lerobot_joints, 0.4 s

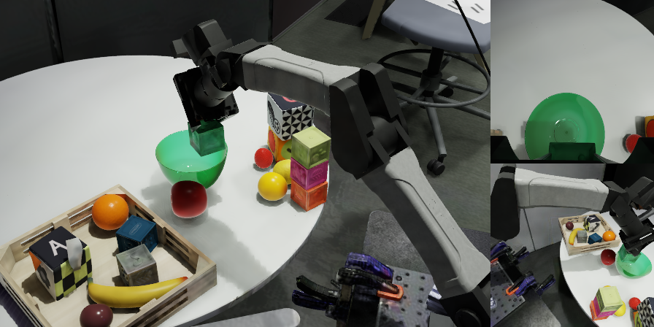R joints -29 143 134 -36 12 10, 533 -324 171, 51 -51 -69, -70 -72 1, 44. Camera 165 562 822, 24 -75 -62, -95 -30 0
{"j1.pos": -28.8, "j2.pos": 143.3, "j3.pos": 134.2, "j4.pos": -36.0, "j5.pos": 11.6, "j6.pos": 10.3, "grip.pos": 60}

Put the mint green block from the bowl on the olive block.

{"j1.pos": -33.8, "j2.pos": 122.9, "j3.pos": 117.4, "j4.pos": -32.0, "j5.pos": 6.2, "j6.pos": 4.9, "grip.pos": 40}
